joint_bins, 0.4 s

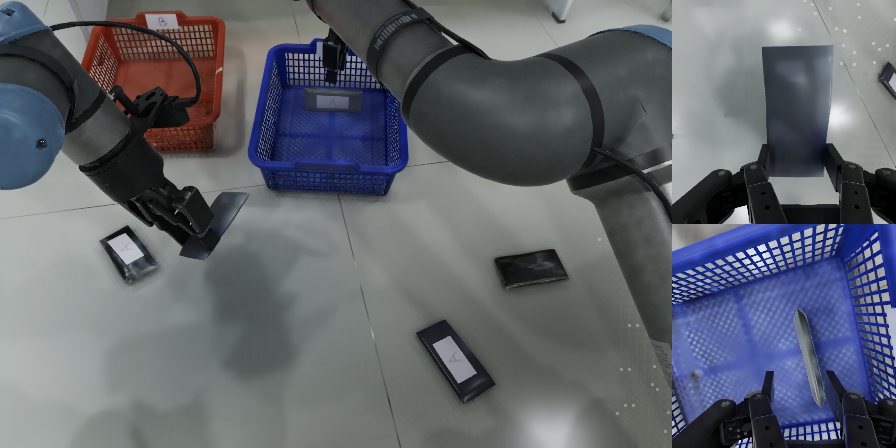R joints -64 -148 -35 -89 98 -47, 801 -22 110, -8 11 -99, 95 -30 -11, 45. L joints -75 -82 -123 -78 68 43, 381 166 156, -11 -42 -90, -41 -81 43, 49. Camera 0 -3 703, 60 -2 -80, -1 -100 2

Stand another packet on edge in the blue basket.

119 136 119 130 155 165 129 129 122 139 118 117 118 27
